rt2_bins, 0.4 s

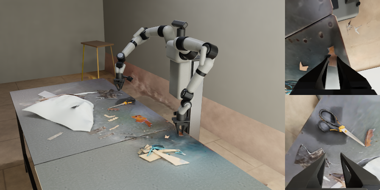R 366 -281 112, 0 -1 -100, 56 83 -1, 41. L 157 380 12, 0 0 -100, -98 21 0, 24. Camera 907 1765 829, -32 -88 -34, -94 34 0

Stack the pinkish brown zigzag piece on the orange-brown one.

0 128 128 128 128 128 128 138 145 100 151 129 128 110 202
